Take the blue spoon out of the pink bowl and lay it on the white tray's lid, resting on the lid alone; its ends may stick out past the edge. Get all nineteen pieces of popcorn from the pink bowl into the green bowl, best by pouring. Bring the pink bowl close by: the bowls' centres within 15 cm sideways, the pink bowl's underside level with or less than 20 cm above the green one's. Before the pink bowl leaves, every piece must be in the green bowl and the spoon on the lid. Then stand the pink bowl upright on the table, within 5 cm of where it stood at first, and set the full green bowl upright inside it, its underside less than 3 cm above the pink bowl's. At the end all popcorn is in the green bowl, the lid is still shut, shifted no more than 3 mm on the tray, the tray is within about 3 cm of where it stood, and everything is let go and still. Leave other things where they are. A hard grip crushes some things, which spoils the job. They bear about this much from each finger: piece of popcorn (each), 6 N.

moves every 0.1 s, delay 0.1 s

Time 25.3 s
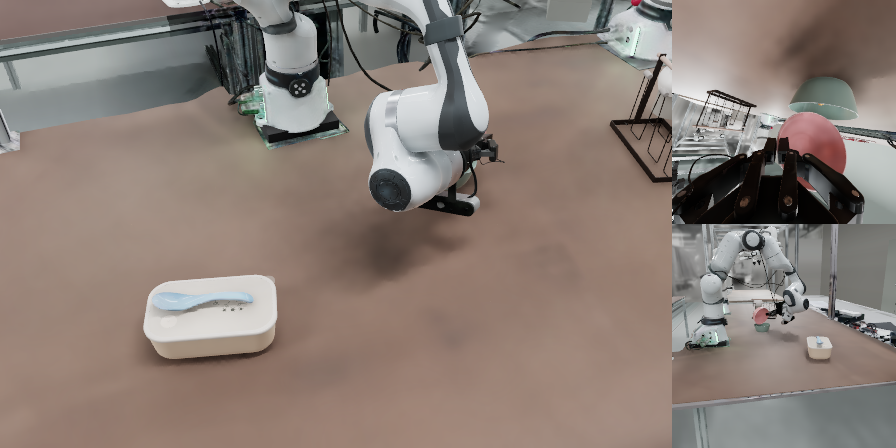C542 R571669503555528579416523550003e497552510

R508492513483500514497
R511488520476500519497
R513485527469500525497
R513483531464500528497
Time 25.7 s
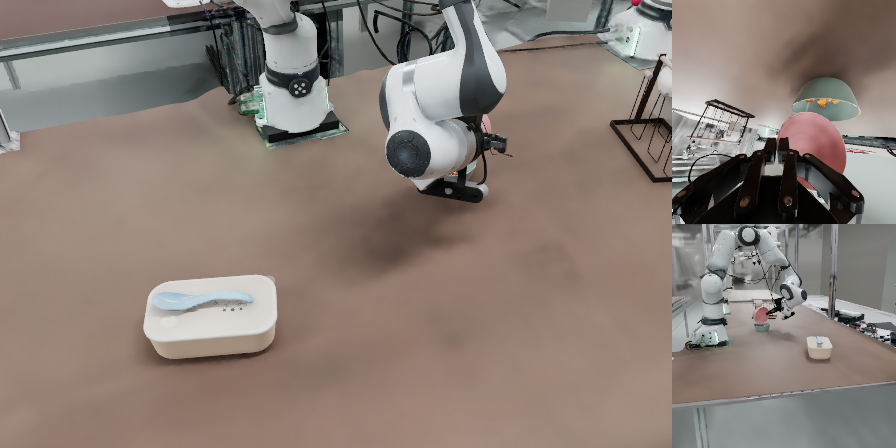C542 R574668504549547573413519547003e497545520

R511485532462500529497
R509489531461501529497
R497496518464502527497
R486501505468503526497
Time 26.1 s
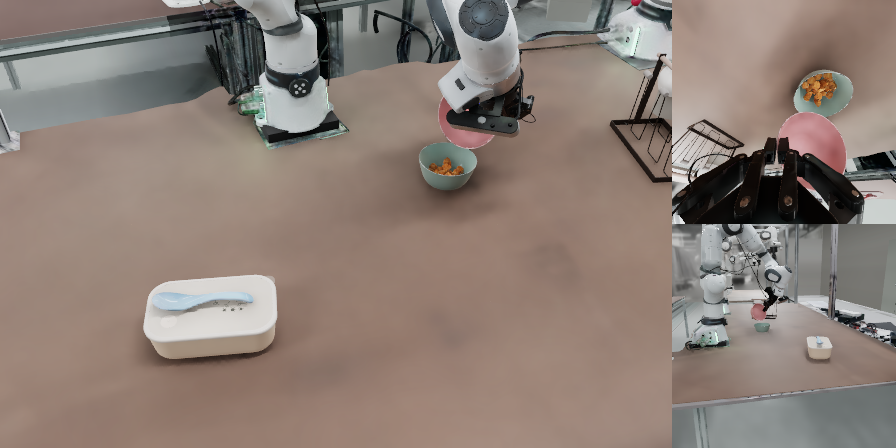C542 R580664512527583548408507540003e493533543

R466507482473506523497
R452511463478508522497
R440513449481509520497
R434514443483510520497
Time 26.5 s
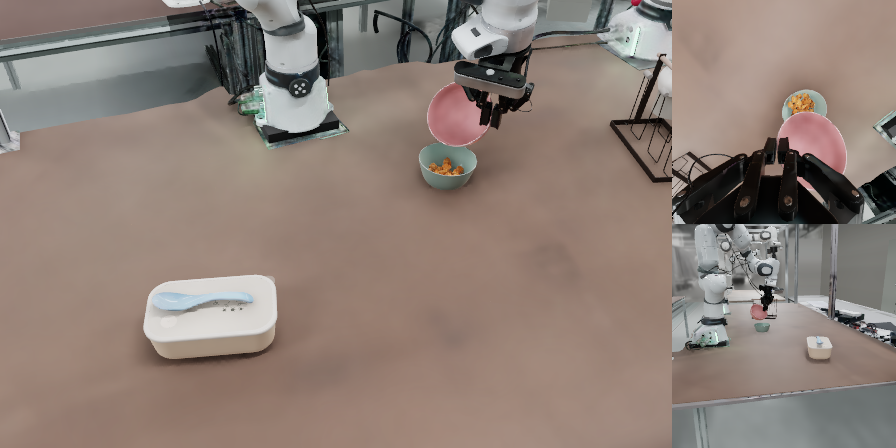C542 R572665507505598520410496543003e489530553

R431514440483510520497
R431515441484509520497
R432518443484509520497
R434521445485509520497
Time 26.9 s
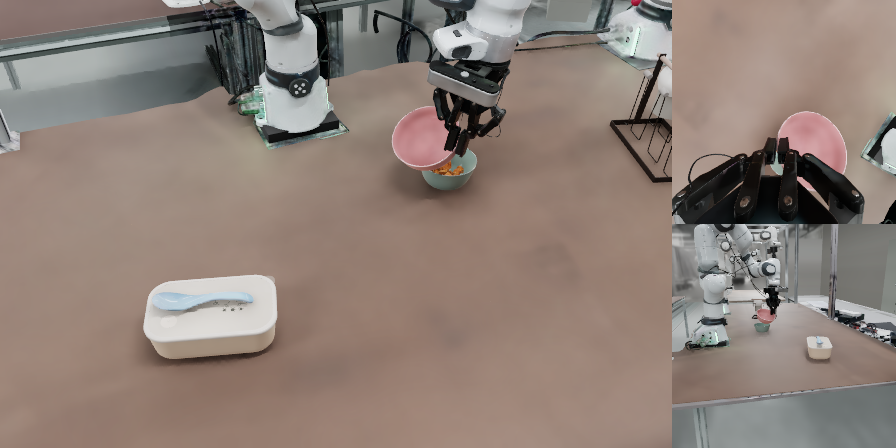C542 R553667488486599499417488554003e488530552

R434525446486509520497
R434527446487509521497
R435528446487509521497
R437528445488509522497
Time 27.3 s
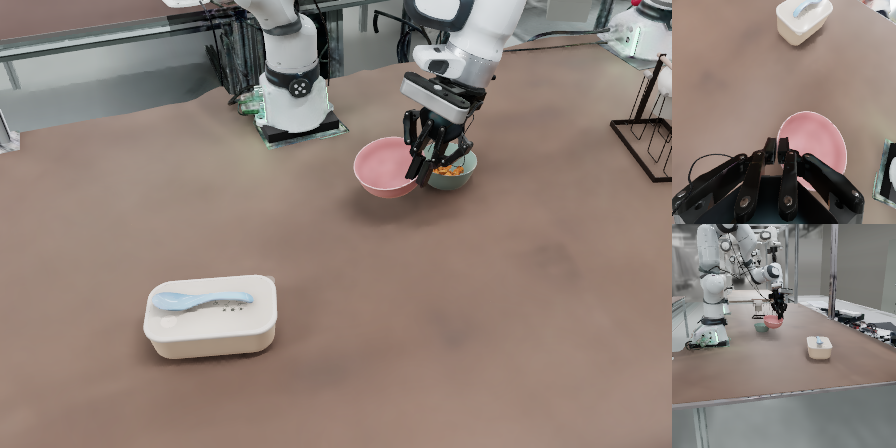C542 R533672471467593483425485565003e490531546

R448531451490508519497
R457534458492507516497
R472535472496504512497
R483535483499503509497
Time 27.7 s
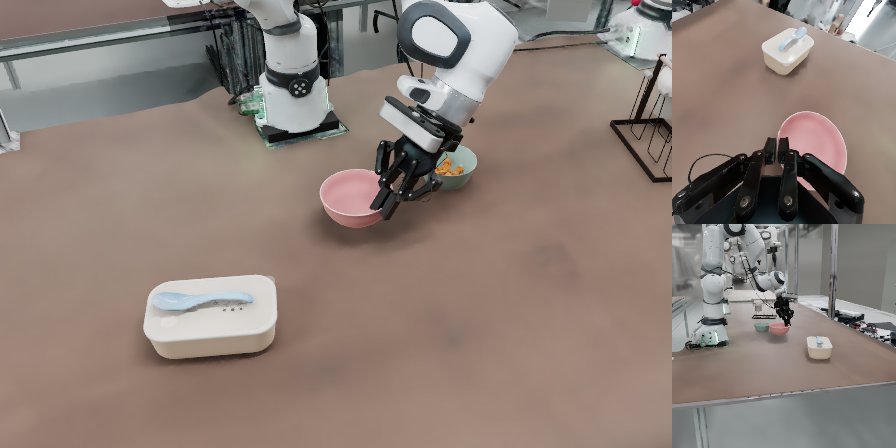C542 R518679457451583474433484573003e494535536

R491528491502501506497
R495521494502500505497
R495513495502500504497
R495509496502499504497
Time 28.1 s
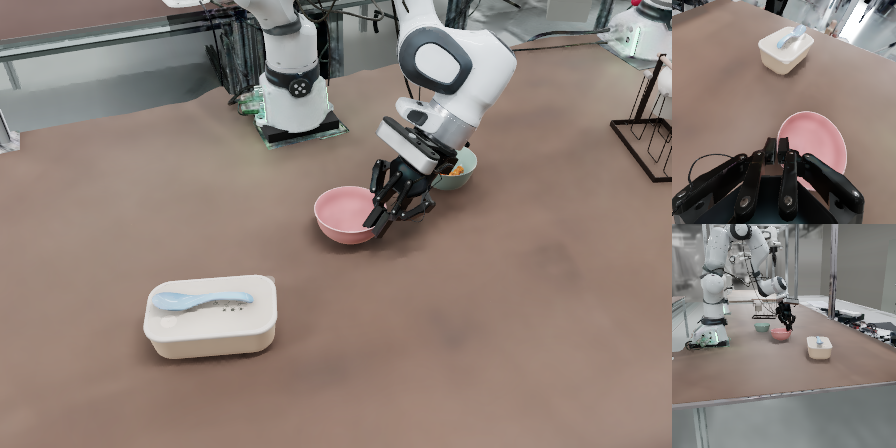C542 R516686455448581474436483575003e498539529

R495507497503499503497
R495506497503499503497
R494506498503499503497
R494506498503499504497
R495506499503499503532
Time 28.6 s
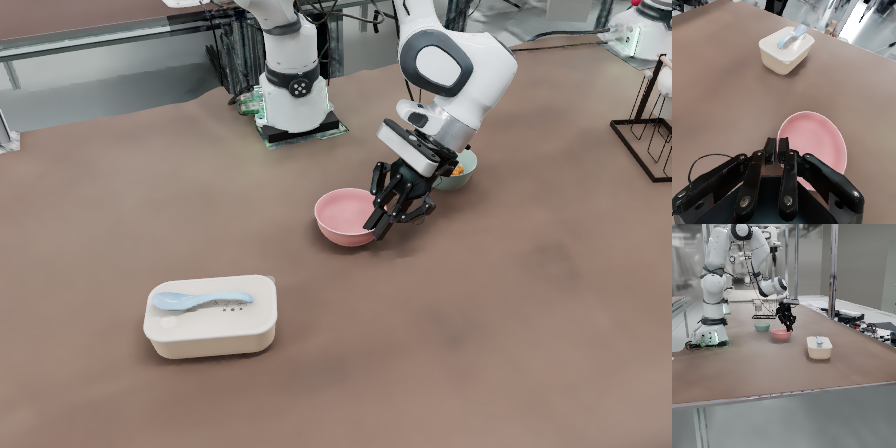C542 R516687454448581474436483575003e498539529

R496504499502499503532
R498502499502499502530
R500500500501499502524
R501499501501499501517
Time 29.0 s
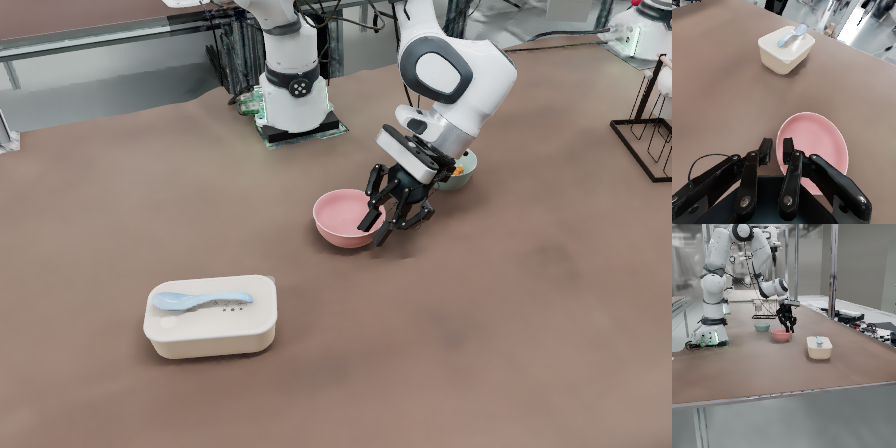C542 R514688454446580475436479574020e499541527

R501498502500500500511
R500499502500500500505
R499499502
R499499501
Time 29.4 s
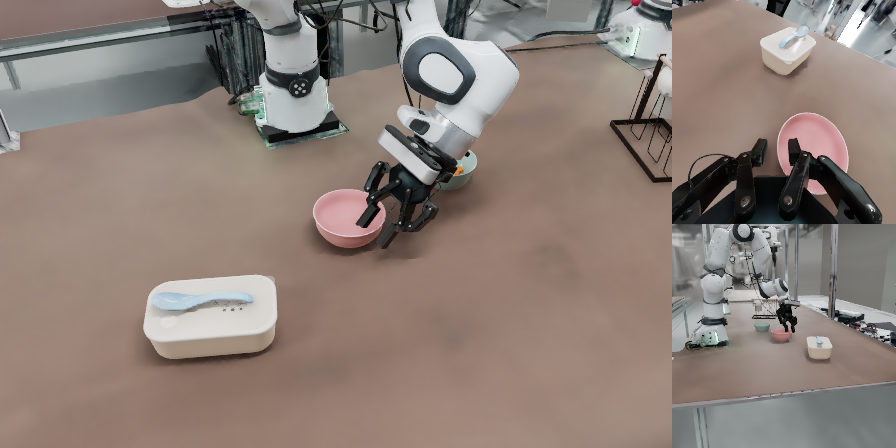C542 R515688453445580475435479573034e500541527

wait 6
R501492501
R502486499
R505474499500501499500
R508463498500501499500
R518462508502506495500
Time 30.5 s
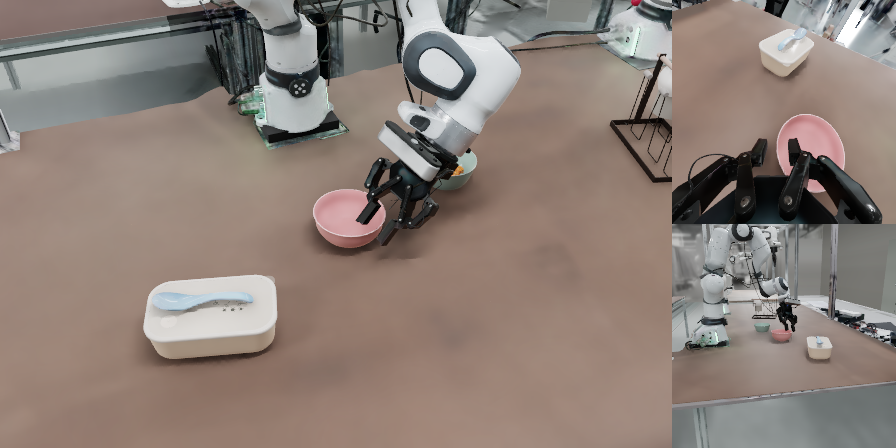C542 R515685453445580476436479574034e499540529

R528465518504510492500
R542476535508518487500
R551486546510523483500
R558494554512527480500
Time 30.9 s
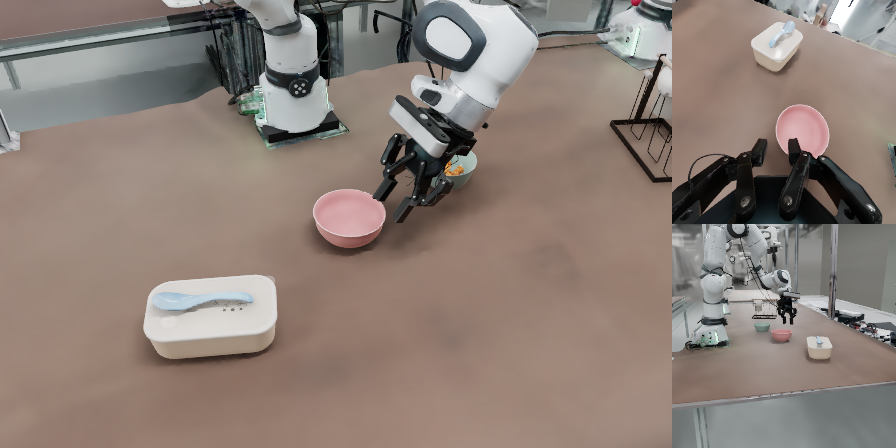C542 R524676460451586488445481581034e496536534

R560497557512529479500
R560499558512530479500
R560498557512531479500
R554502551510529481500
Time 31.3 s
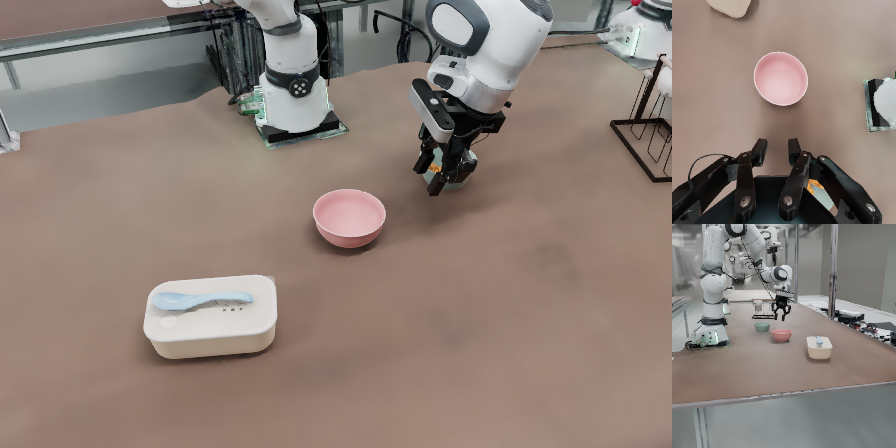C542 R543676479472595513466477591034e496535537

R547507546508527483500
R531513533504521488500
R518516523502516492500
R507512511499511496500
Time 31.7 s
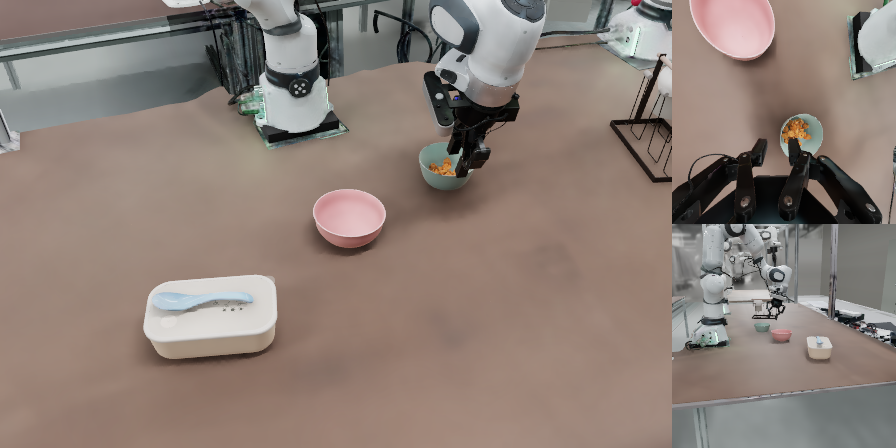C542 R558677493493596528483471594034e496534539

R502508503498507498500
R500504498497505500500
R500503497497505500500
R500502497497504500500
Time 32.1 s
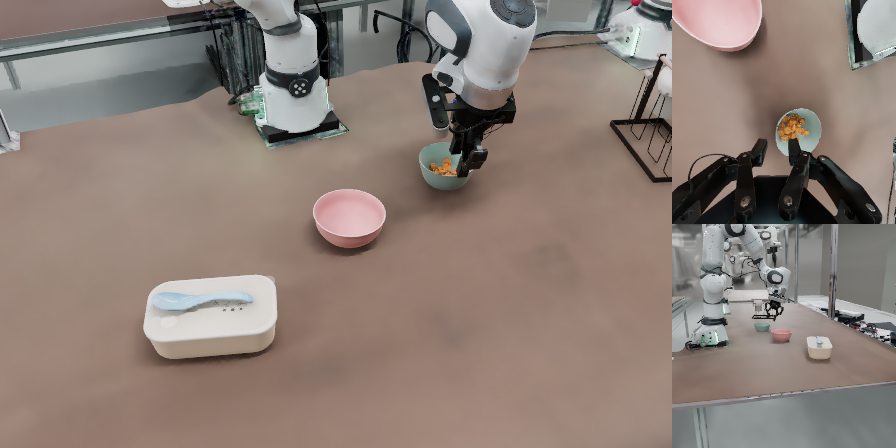C542 R559679496496595530487470594034e496534539

R500502497498504500500
R499502498498503500500
R498501498
R497500498
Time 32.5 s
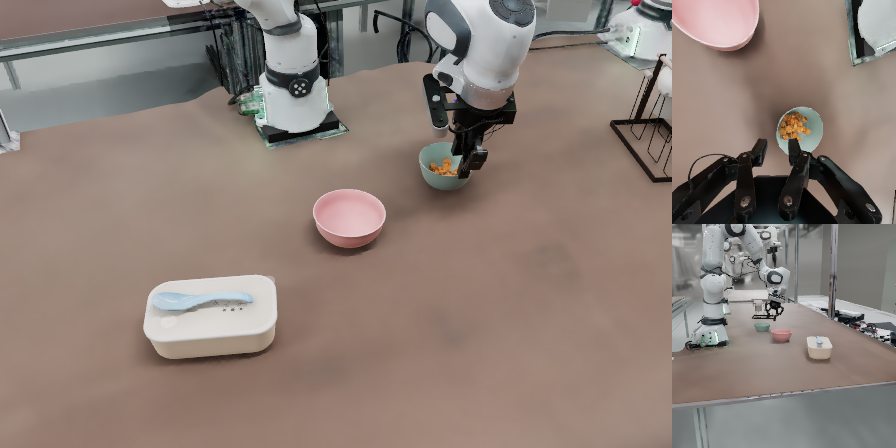C542 R559679495497596528489472595034e496534539

R497499498
R498499499
hold
hold
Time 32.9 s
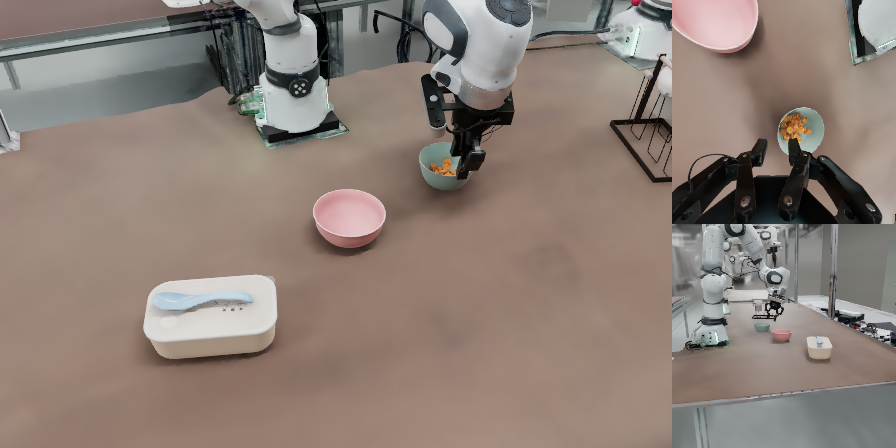C542 R559679495497596528491472596034e495534539

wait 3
R499505500
R499510502
R499518504
R500525506
R501527506
